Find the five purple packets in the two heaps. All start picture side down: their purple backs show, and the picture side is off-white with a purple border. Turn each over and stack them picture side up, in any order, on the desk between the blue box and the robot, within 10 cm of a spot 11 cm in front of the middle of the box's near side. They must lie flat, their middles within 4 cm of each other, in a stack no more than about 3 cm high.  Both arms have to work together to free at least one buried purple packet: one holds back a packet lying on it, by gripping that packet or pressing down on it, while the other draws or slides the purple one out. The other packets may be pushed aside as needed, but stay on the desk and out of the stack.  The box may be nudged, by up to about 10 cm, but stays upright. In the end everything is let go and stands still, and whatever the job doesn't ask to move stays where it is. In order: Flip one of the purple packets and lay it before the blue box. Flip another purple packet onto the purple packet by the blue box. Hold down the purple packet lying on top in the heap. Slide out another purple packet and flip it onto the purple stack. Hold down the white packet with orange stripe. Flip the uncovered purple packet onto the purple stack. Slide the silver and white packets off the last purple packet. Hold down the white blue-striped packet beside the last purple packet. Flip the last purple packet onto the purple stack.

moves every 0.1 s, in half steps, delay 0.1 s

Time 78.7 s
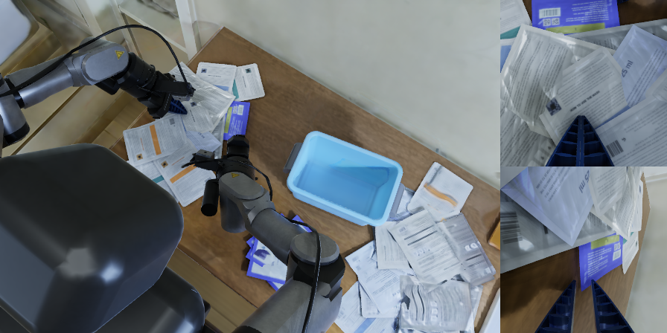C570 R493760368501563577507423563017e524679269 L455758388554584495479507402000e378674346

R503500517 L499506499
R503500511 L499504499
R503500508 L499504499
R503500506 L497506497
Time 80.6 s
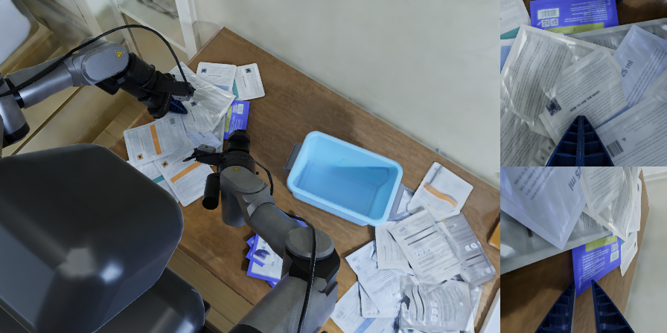C570 R493760371501563577507423563018e522678271 L455758388555584495480507402000e378674346

R500502497500500500490 L497504497
R500502494500500500487 L496504496
R500502494500500500490 L496504496
R504500493500502500491 L496504496
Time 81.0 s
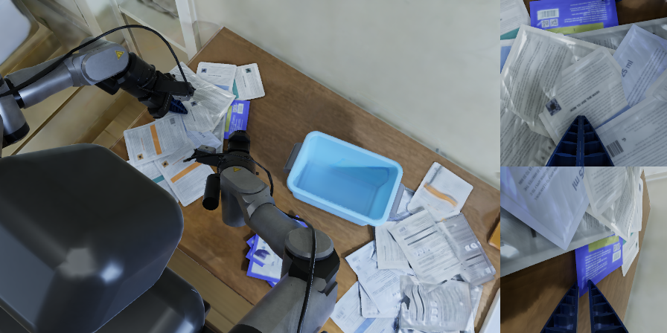C570 R493760370501564577507423563010e522678270 L455758388555584495480508402000e378674346

R508500491500502500492 L497504497
R518498484500502500492 L496506499
R528496480 L494506497
R543492473500514497492 L494508497
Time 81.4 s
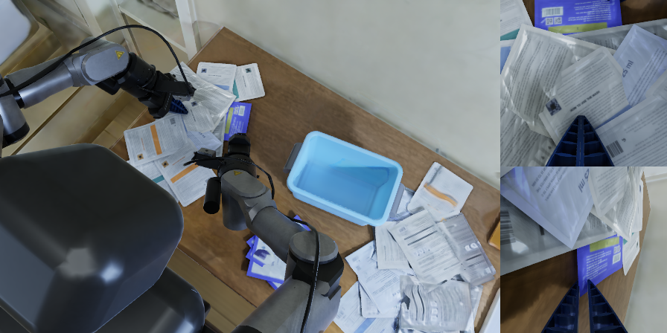C570 R493760368500564577507423563009e524679269 L455758388555583495480507402000e378674346

R555490467500526497492 L493510499
R555490461500530500493 L492512500
R555488458500532500493 L489514500
R556488454500530497493 L489512500
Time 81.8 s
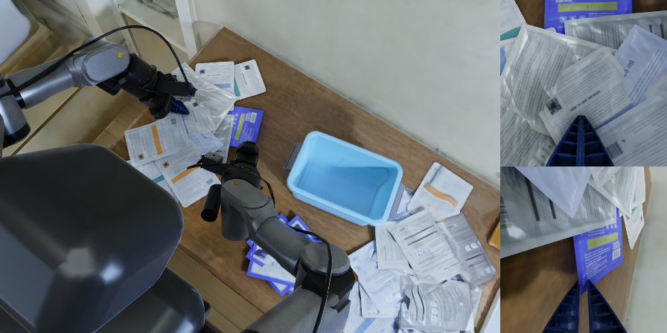C570 R501758361512564576517423562007e528679264 L456758388555583495479507402000e379675346

R554486453501528499494 L489512500
R552486450500526500495 L489512500
R545484451500524500500 L487510499
R535486464501518501500 L487510499
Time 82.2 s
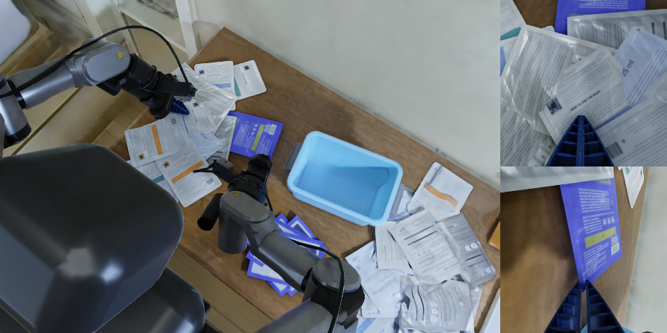C570 R512756350527564572528423558004e531681258 L456758388555583495480507402000e379675346

R524490476501512501500 L487510499
R513492490501506499497 L487510499
R506494500 L487510499
R501494504 L487510499
